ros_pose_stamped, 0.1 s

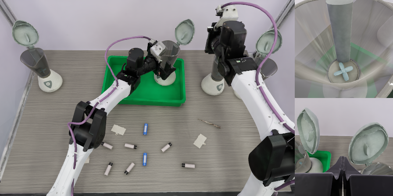R 576 -235 291, 96 1 -29, 1 -100 1, 0. L 610 -94 122, 54 -84 -10, -84 -54 -3, 89. Camera -3 7 850, 50 -1 -86, -1 -100 1
right_pose: {position: {x: 0.5760, y: -0.2348, z: 0.2911}, orientation: {x: -0.802, y: -0.008, z: -0.597, w: 0.001}}
right_gripper: {position: 0.0000}
left_pose: {position: {x: 0.6096, y: -0.0939, z: 0.1220}, orientation: {x: 0.646, y: -0.365, z: 0.592, w: 0.313}}
left_gripper: {position: 0.0893}

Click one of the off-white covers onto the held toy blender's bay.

right_pose: {position: {x: 0.6047, y: -0.2218, z: 0.2867}, orientation: {x: -0.795, y: -0.009, z: -0.607, w: 0.006}}
left_pose: {position: {x: 0.5961, y: -0.0726, z: 0.1050}, orientation: {x: 0.666, y: -0.364, z: 0.570, w: 0.315}}
left_gripper: {position: 0.0894}
